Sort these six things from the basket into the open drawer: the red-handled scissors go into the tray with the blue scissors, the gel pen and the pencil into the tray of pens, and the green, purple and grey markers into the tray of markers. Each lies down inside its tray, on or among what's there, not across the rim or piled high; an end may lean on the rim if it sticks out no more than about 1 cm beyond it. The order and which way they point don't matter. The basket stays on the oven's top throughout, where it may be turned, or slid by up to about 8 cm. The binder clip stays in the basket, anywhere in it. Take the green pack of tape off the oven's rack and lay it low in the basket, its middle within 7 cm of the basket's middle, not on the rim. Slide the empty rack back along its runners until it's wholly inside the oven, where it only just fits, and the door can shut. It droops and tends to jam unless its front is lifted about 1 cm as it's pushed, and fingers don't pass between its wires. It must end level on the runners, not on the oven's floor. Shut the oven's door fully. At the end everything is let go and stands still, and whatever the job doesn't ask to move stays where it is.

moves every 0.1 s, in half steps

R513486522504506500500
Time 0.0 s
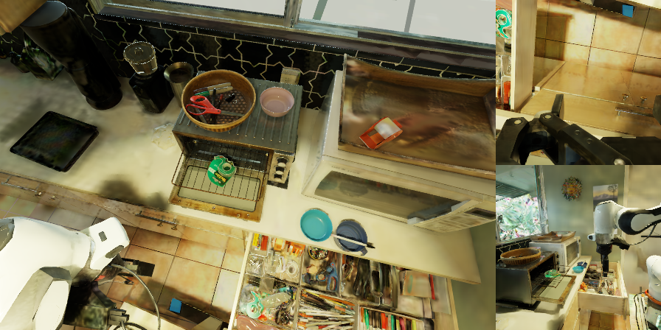C563 R425665254513599496401514509088e426592137

R525472543506510498500
R548446581512520496500
R567426612514526496500
R578412636516532496500
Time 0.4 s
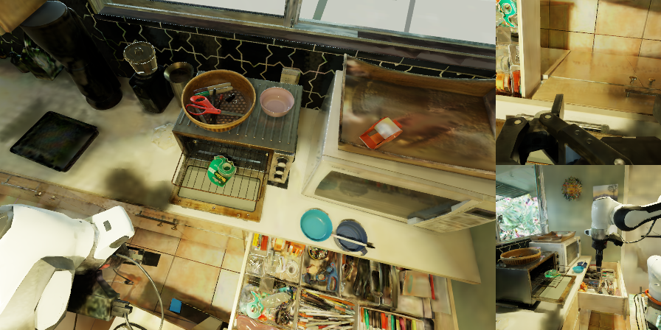C563 R429660261515599501402514516088e424590140

R584408651516534496500
R587410661516536496500
R587414665516538496500
R589422669516538496460
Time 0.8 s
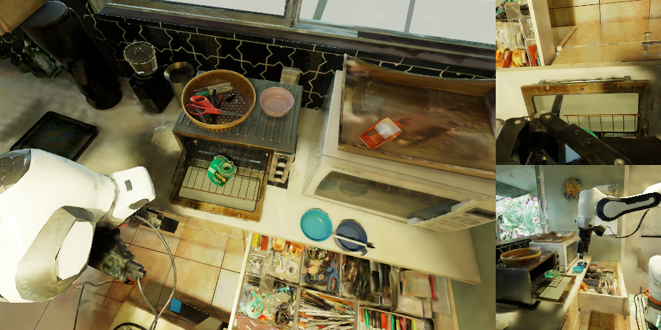C563 R443646284518598509407514535087e426585157

R589426671518538497460
R589436673518538497460
R589442675518538497466
R589452679518538497475
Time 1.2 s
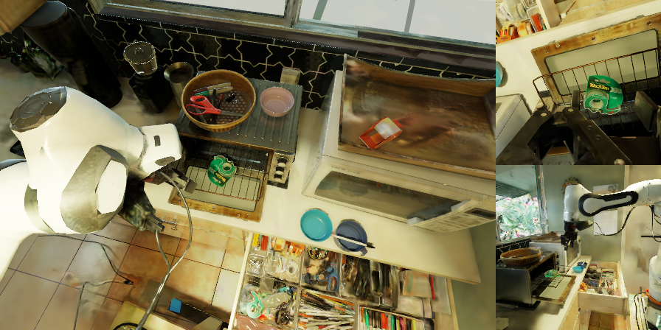C563 R457637306522596515416511553054e432584177

R591458681520536497484
R593466685520536497493
R595474685520536497500
R595482683520536497500
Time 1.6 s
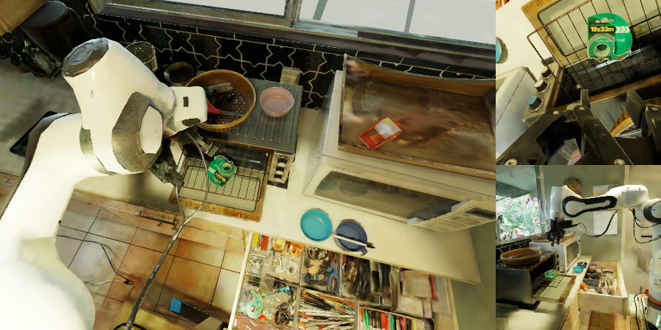C563 R471633330529594520426508567042e441588197

R593488681520536499500
R579492660518532501500
R566494638514530500500
R547492599510522500500
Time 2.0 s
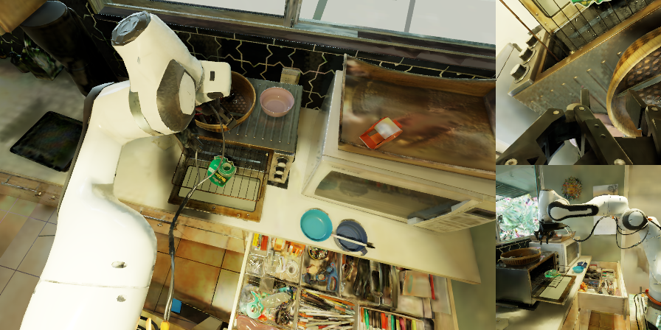C563 R483634352533591524437502577042e449599218

R532490571508516500500
R519486543504512500500
R511484520502508500500
R508484510502506500500
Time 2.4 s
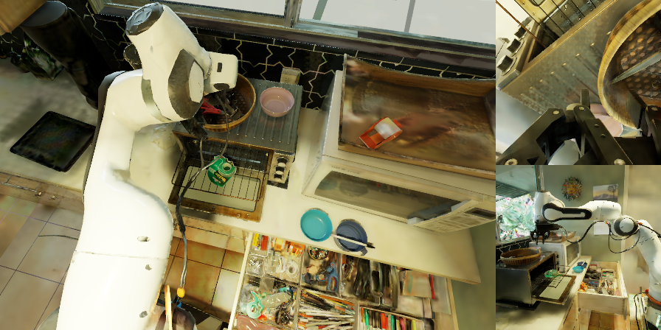C563 R485634359533591525440500580042e450606226

R506486504
R506488500
R504490498
R504494500
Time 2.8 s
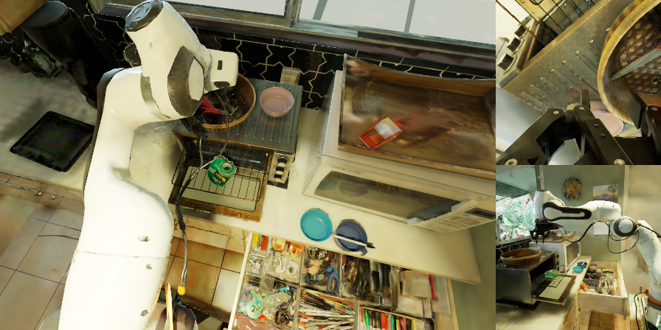C563 R485632359533591525441499581042e450607227

R504496502
hold
hold
hold
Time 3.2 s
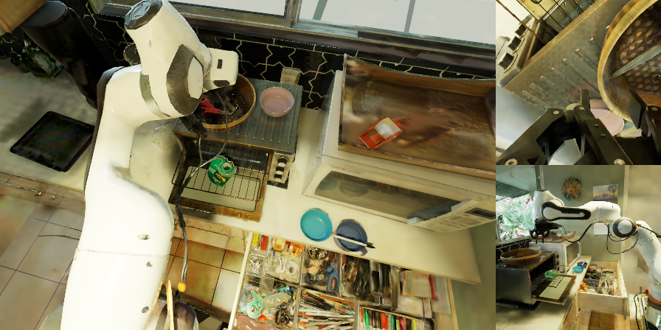C563 R486632359534591525442499581042e450608228

hold
hold
hold
R494526498500506496500
R488554498502512492500
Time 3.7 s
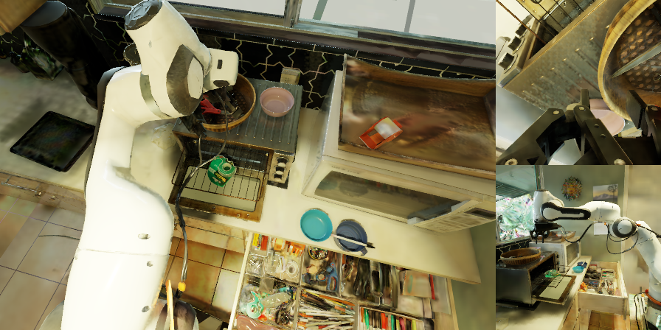C563 R486633359535591524443500582042e450608228

R488574502504512492500
R492584500504510490500
R502570492504508494500
R508552486502504496500
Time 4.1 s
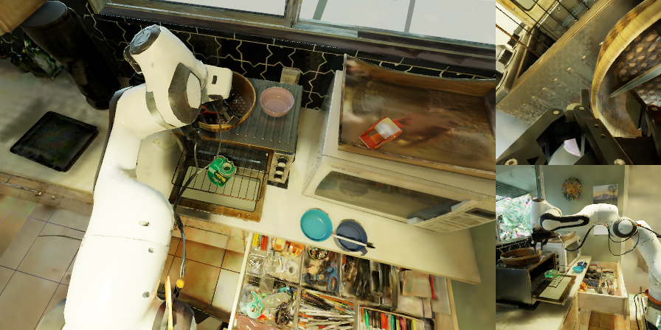C563 R485645362539589523448500585042e449608228

R509526482
R507508482
R503500482502500498460
R500498484502500498460
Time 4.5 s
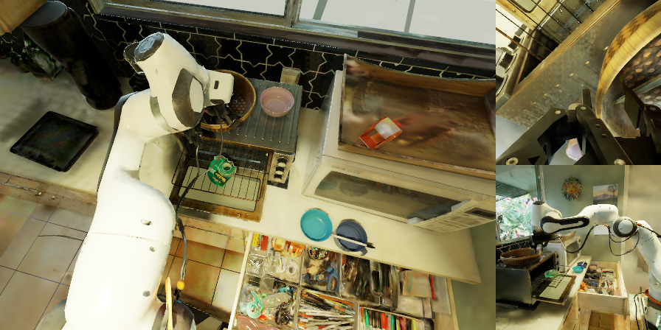C563 R485648362539589523449501586035e449607227

R500500486502498498461
R500502486502498498470
R503506480500494500479
R503514476498492500488
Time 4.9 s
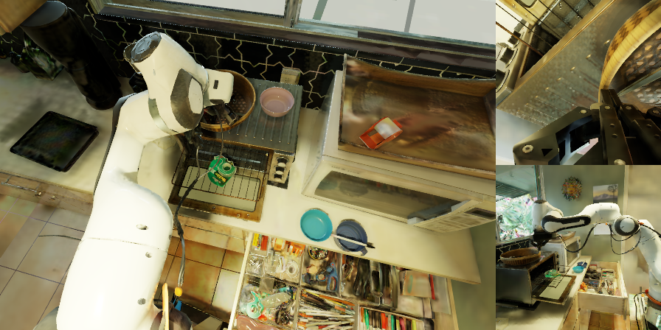C563 R486645361540588525448499585002e449604225

R505520470498484500500
R505524464496476502500
R505526456494468502500
R503526450492464504500
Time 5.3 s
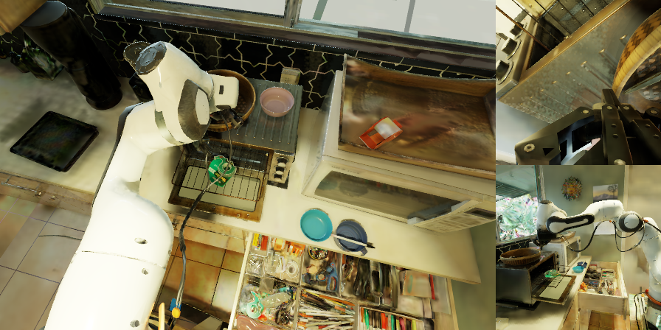C563 R489645358539587530441499581000e450600219

R499524450492462504500
R495524450492462504500
R491524460494468504500
R487524466494474504500
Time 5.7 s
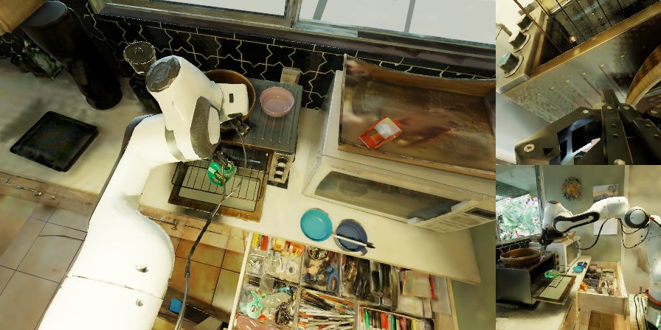C563 R492645353535587535430499572000e450595211

R485524478494482504500
R482524487494486504500
R482522495496488504534
R482522499496490504534
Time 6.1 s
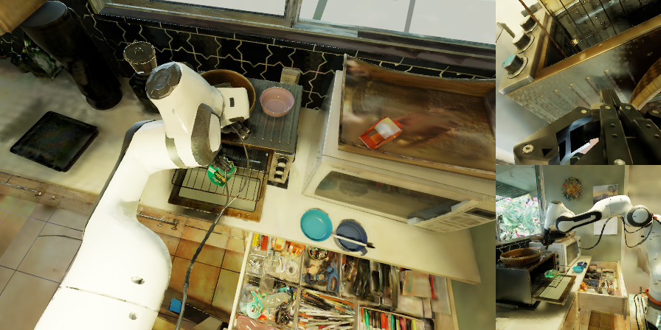C563 R491645350534587535428500569007e449593208

R484520500496492504531
R486518500496492504522
R486498498496494504514
R488476494498496504506
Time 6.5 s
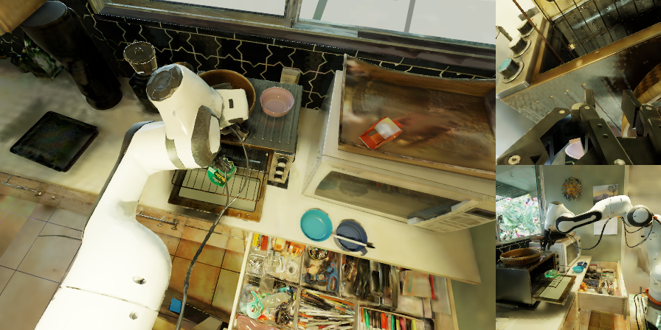C563 R490646350532588535426500567034e449593208

R482448493498502504500
R476428491498510504500
R464442505500526508500
R455462521502542512500
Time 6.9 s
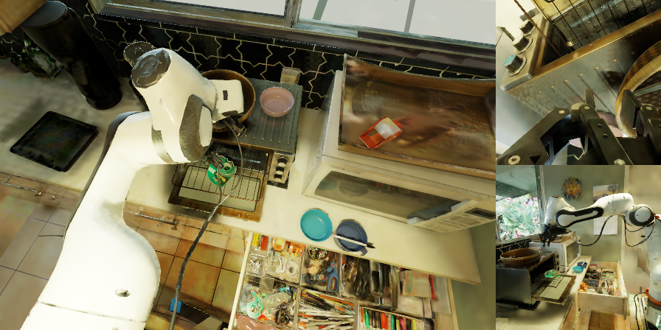C563 R486638348531588534429498571034e448593207

R447488536504556516500
R446502552503566518500
R454510561504568516500
R462510565504566514500
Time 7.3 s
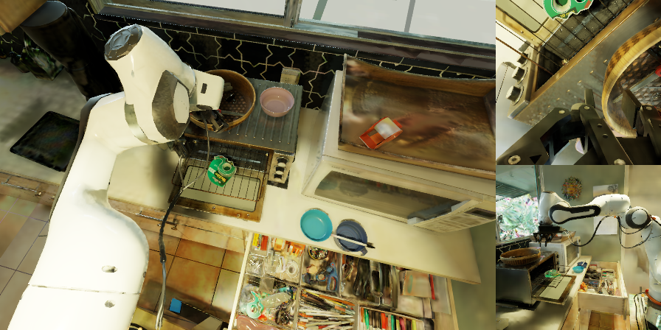C563 R476636352531591527452491587034e447596214

R474510559504556512500
R482506554504550508500
R493504542504538504500
R497502532502528502500
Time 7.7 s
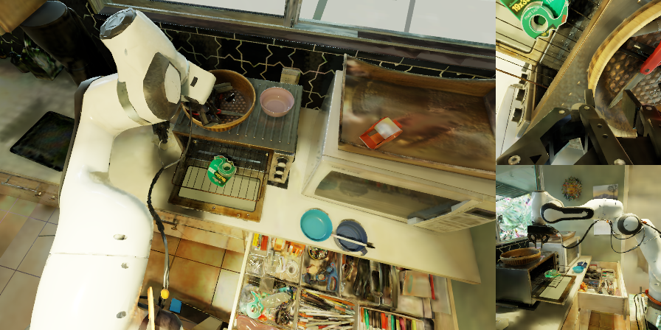C563 R472638357531593522470487595034e446604225

R501502522502520500500
R506500516500516498500
R506500510500514496500
R506500508500512496500
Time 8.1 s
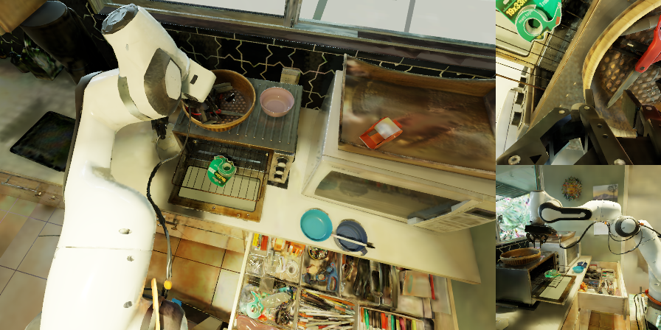C563 R472637358530593522474486596034e446607228

R504502508498510496500
R504500510500508496500
R504494510502506498500
R504488508
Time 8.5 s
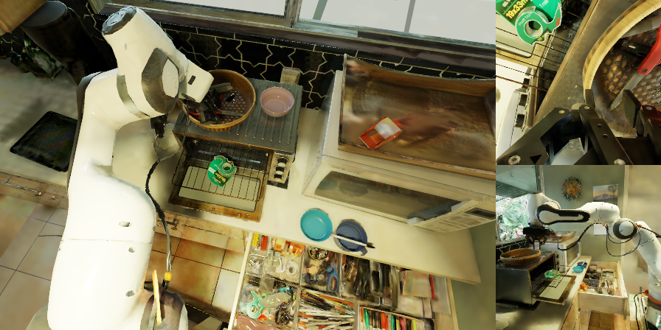C563 R472640359533593519477488597034e445609230

R506484502
R504486498
R502492498
hold
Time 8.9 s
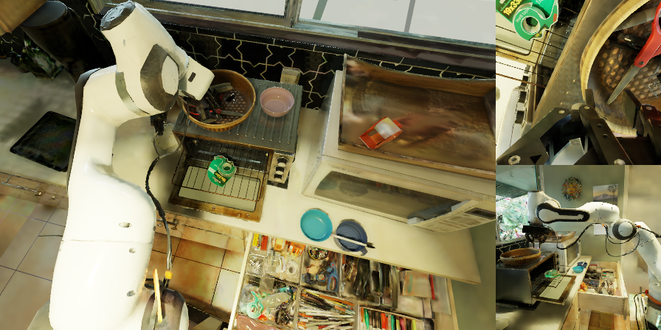C563 R473637360533592520479486597034e445610231

R498504498
R498504498
R498504498
R498504498
R498504498
R498502498
R498502498
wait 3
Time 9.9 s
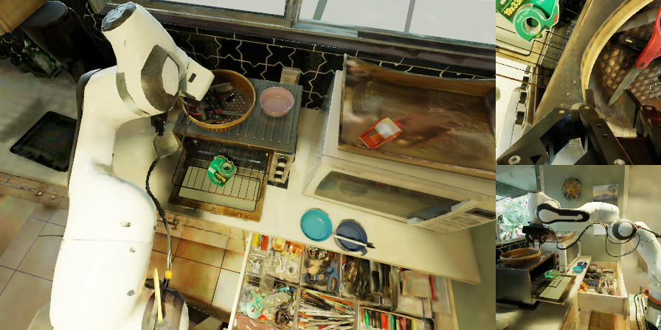C563 R473638360533592520479487597034e445610231

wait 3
R508500496498490496508
R518502497496482492508
R534504495492470484506
R550506493491460480500
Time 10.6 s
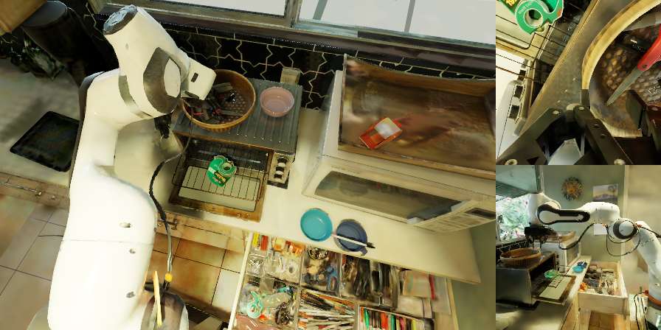C563 R474639360534592521468490594043e445608230

R556510492491458478500
R556514490491460478500
R546526491493470482500
R536538495494480486500
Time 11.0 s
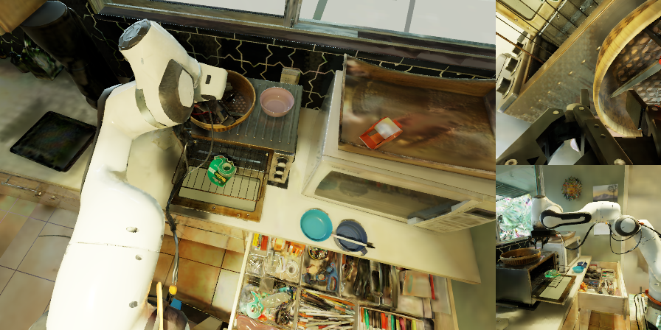C563 R482642360538590523451498587043e448605226

R526544501496488492500
R520544503498494494500
R518536505
R518526507
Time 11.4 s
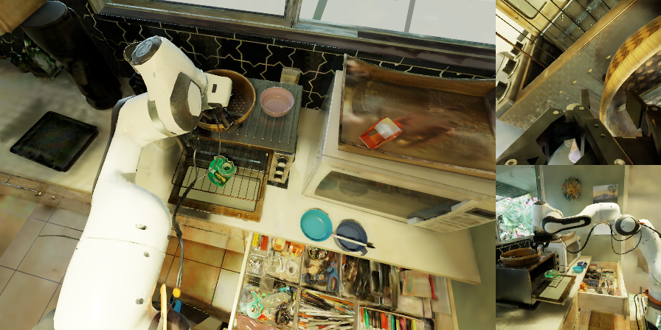C563 R484649360538589523449500586043e449605225

R514514504
R512504504
R510498504
R510496504
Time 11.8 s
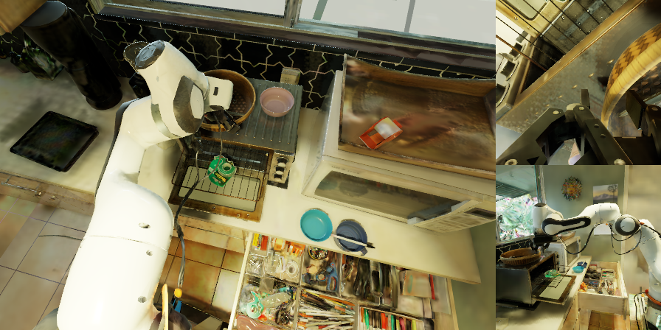C563 R484651360538589523448501586043e449605225

R510494504504500496460
R510494504504500496460
R508496502502500498460
R506498500502500498470
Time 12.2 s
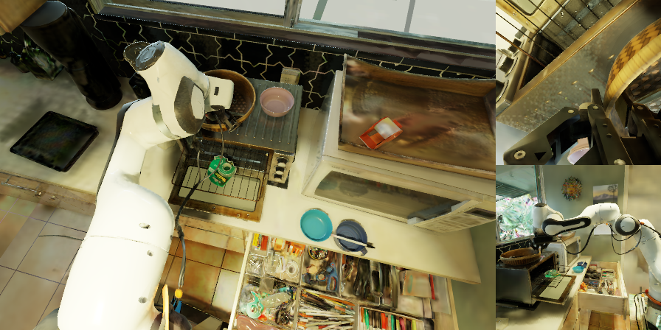C563 R486650361539589524448500585017e449604225

R502498500502502498479
R500500498500502500488
R498500498500502500493
R498500498500502500493
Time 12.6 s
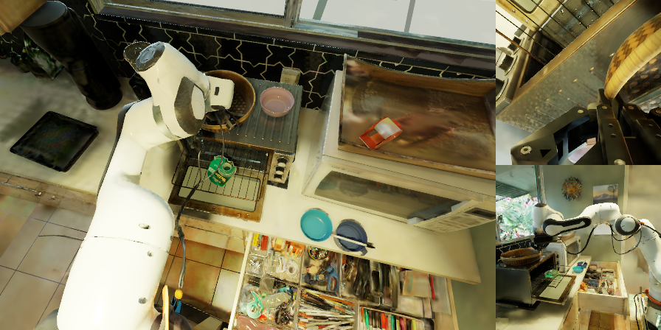C563 R486650361540588524448500585008e449604225

R498500498500502500493
hold
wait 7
R502500496500496500493
R504500492500492500493
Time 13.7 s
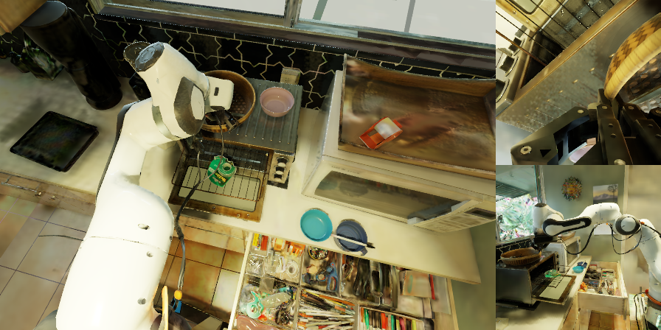C563 R486650360540588524448500586008e449604224

R511500482500482500493
R517500474500472500493
R521500467498462502493
R521502459498458502493
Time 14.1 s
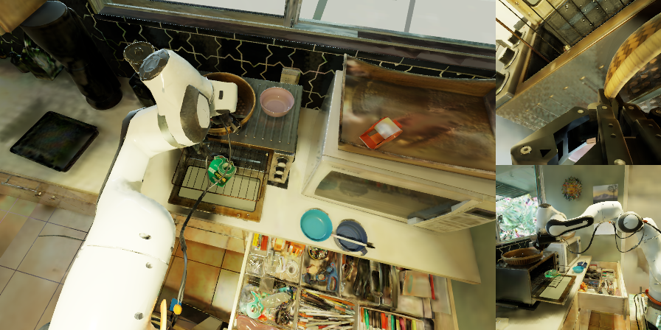C563 R488650358538588529440500580008e450600219

R519500459498456502493
R513500458498456502493
R505500466498464502493
R501500474500470502493
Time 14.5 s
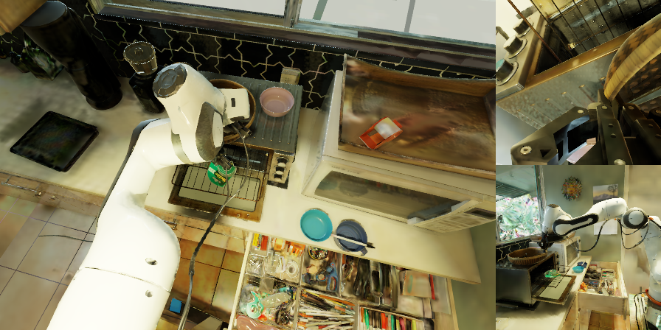C563 R492650353533588534427501569008e451596212

R494500484500478504493
R494500492500484504493
R494498498500488504527
R494498502500490504527
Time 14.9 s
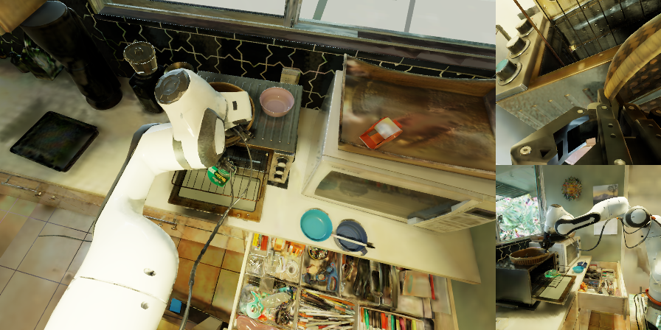C563 R491650351532588535424501566013e450594210

R496496504502490504526
R498496504502492504517
R498476500502494502508
R494460496
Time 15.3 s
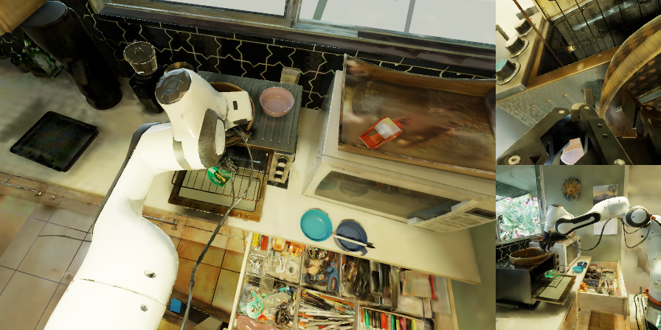C563 R491649351531588535423501564034e450594209

R486434494502498502500
R482416489
R470428501500516508500
R459448517502530512500
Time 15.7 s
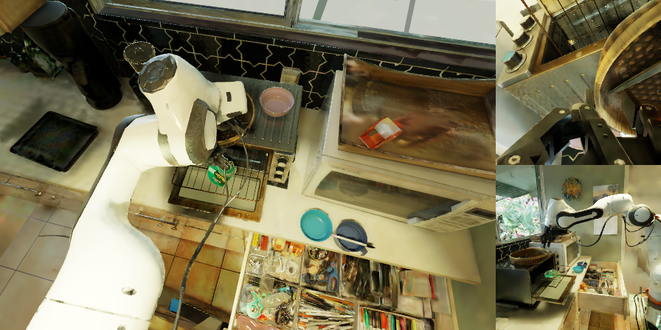C563 R488639349531588535426500567034e448593207

R447474538503550518500
R440494556505562520500
R446504568505564518500
R454510573507564518500
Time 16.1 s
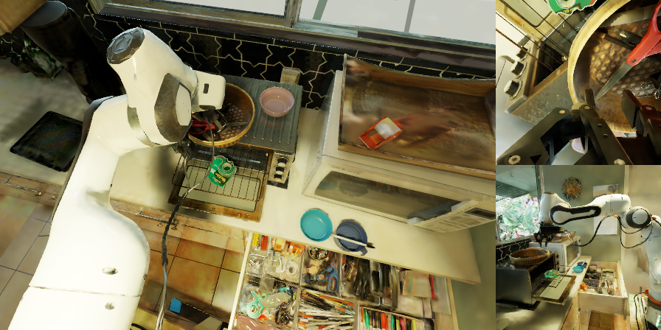C563 R478637351532590529444493583034e447595212

R468508567506556516500
R478506561506550512500
R491502550504536508500
R497500542504526506500
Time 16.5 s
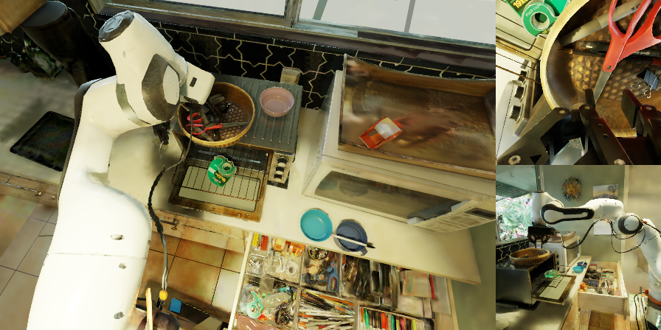C563 R472638357532592522468488594034e446603224

R503500532504516504500
R507500524502510502500
R507500518502506500500
R506500514
